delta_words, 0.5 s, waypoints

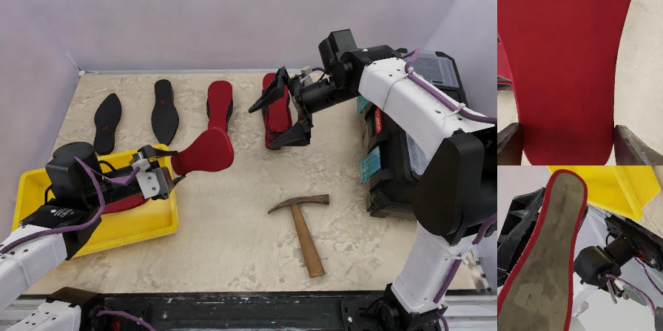R 35 466 355, -87 49 -5, 48 80 -38, 90. L -155 527 294, 81 27 52, 32 53 -78, 49. Camera 694, 0 87 49, 100 0 0

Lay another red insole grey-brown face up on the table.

R left 31 up 14 near 9 tipnear 17 ccw 3 tipleft 6 open 1 L right 64 up 45 away 26 tipaway 16 cw 3 tipright 12 close 40
